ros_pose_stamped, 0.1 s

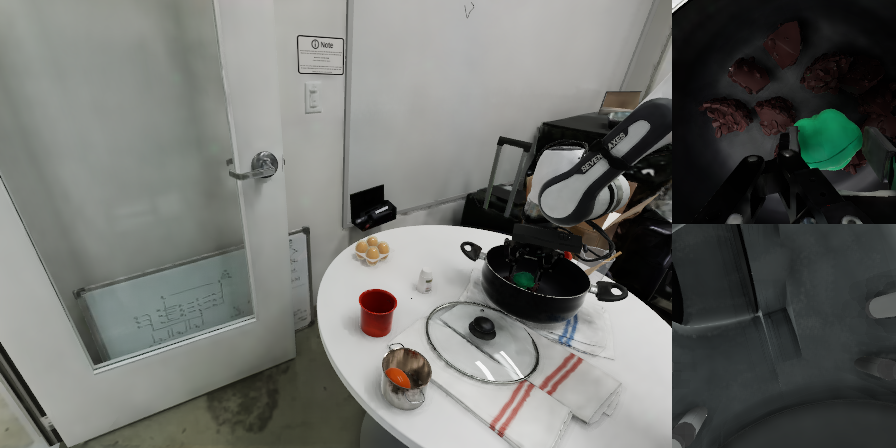R 614 -106 83, -3 0 -100, 90 43 -3, 47. Camera 328 713 595, 72 -51 -46, -57 -82 2
pose: {position: {x: 0.6141, y: -0.1062, z: 0.0829}, orientation: {x: -0.533, y: -0.846, z: 0.008, w: 0.011}}
gripper: {position: 0.0470}

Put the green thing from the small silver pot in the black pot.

pose: {position: {x: 0.6252, y: -0.1073, z: 0.0745}, orientation: {x: -0.539, y: -0.842, z: -0.001, w: 0.000}}
gripper: {position: 0.0070}
